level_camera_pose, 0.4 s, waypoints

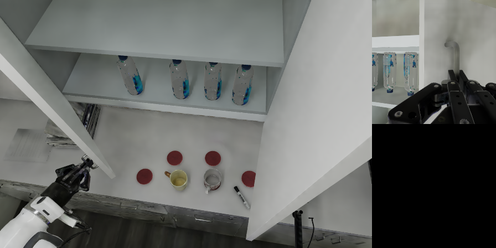R -387 803 320, 43 29 86, -90 1 45, 9. Camera 1408, -6 87 50, 100 7 0
R403701330543529586410501545009

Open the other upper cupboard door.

R390702323541531586410500544000
